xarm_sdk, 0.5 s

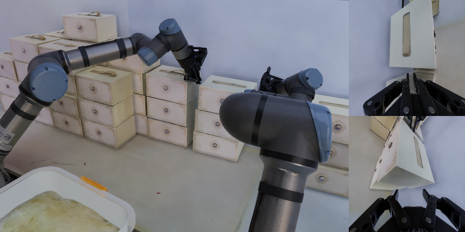R 824 -312 297, 45 66 -60, 74 11 67, 75. L 761 -41 346, 52 -15 -84, -85 -14 -51, 15. Camera -316 -666 831, 72 51 -47, 58 -82 0
right.set_servo_cartesian([823.8, -312.1, 297.0, 132.0, -25.9, 124.1])
right.set_gripper_position(724)
left.set_servo_cartesian([761.1, -40.7, 346.3, -148.9, -11.5, -87.2])
left.set_gripper_position(149)

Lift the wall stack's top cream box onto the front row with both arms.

right.set_servo_cartesian([818.4, -289.6, 298.7, 132.1, -25.9, 124.7])
right.set_gripper_position(732)
left.set_servo_cartesian([776.2, -57.0, 322.2, -149.4, -11.7, -87.6])
left.set_gripper_position(143)
